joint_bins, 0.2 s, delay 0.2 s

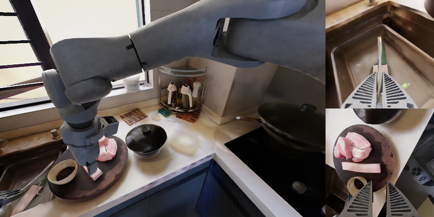R joints 63 12 -100 -98 -128 50 -39, 320 284 157, 10 28 -96, -66 -70 -27, 36. L joints -117 86 -117 -72 -89 -26 -16, 340 680 -66, 62 4 -78, -13 -98 -16, 12. Base. Camera 49 24 582, 84 0 -55, 0 -100 0

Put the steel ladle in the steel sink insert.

128 128 128 128 128 128 128 82 128 128 128 128 128 128 129 80 128 128 128
